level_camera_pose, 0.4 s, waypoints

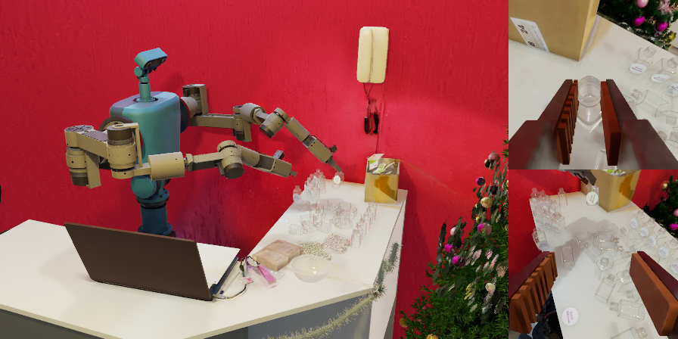R 112 623 1684, 66 47 58, 68 -6 -73, 44. L 310 682 1883, 73 68 -8, 6 -18 -98, 13. Camera 821, 0 34 94, 100 0 0
R528656671566547558568494427044 L577671721573568492506482402013

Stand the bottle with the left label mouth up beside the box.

R528656671566548558569493428044 L582667726582557501506493400010
